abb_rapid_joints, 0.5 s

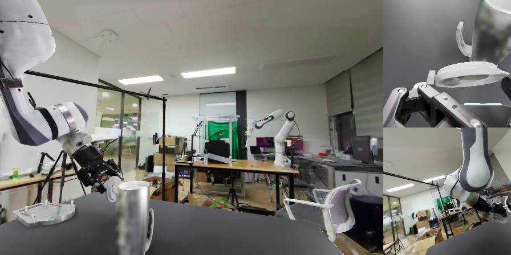R joints 58 26 -26 -126 -41 131 -37, 495 152 200, 25 -65 -72, -96 -26 -10, 85. Camera 95 -324 366, 91 40 9, 40 -92 1
MoveAbsJ [58.3,25.7,-26.0,-126.0,-41.1,130.6,-37.1], vmax, fine, tool0;
g_MoveTo 84.7;

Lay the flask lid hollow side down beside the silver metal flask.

MoveAbsJ [63.6,45.6,-25.1,-116.3,-42.9,123.3,-30.2], vmax, fine, tool0;
g_MoveTo 69.8;
